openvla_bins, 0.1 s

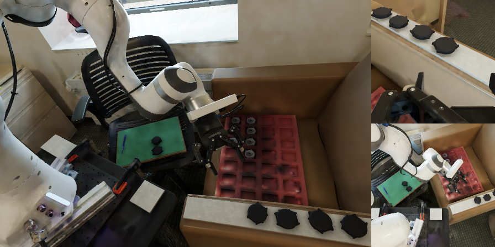R 125 125 609, 42 87 -26, -90 38 -19, 85. Camera 545, -19 -68 -71

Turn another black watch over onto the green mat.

131 130 124 123 131 126 246
